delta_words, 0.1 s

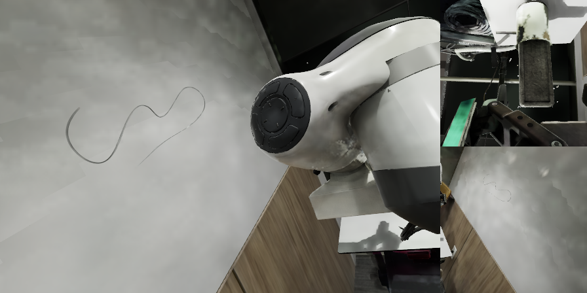R 206 224 456, 49 55 68, -83 6 56, 85. Camera 434, -9 18 98, 90 44 0

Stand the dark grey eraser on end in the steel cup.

R up 2 tipaway 1 close 1
